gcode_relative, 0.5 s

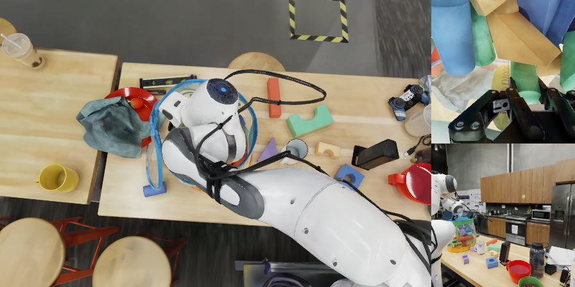R 487 548 182, -10 44 -89, -99 -14 4, 33. Camera 274 421 992, 26 -1 -97, -3 -100 0

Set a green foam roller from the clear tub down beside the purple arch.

G91 G1 X1.4 Y-14.5 Z44.4 A0.0 B0.0 C0.0 S0.3
